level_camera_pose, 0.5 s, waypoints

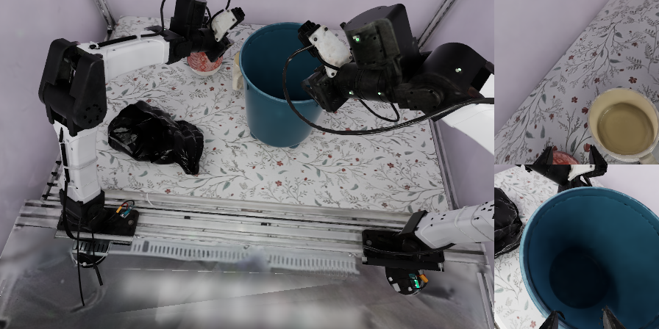R 137 441 392, -43 66 62, 72 -16 68, 39. L -48 607 689, 54 53 65, 54 38 -75, 30. Camera 768, 1 91 42, 100 -2 0
R534610348457566562572484568039 L488652422554553565554538425030

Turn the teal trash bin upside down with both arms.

R552613346430533563554466577056 L490647416585516550519580443049
